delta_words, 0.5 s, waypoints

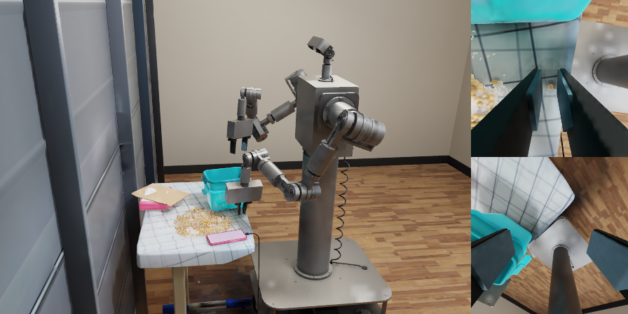R 15 681 1973, -8 99 -9, 61 12 78, 82. L 26 860 1667, -8 96 27, 97 1 25, 15. Camera 885, 0 34 94, 100 0 0

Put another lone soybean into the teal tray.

R near 3 tipaway 0 L down 10 away 3 tipaway 0
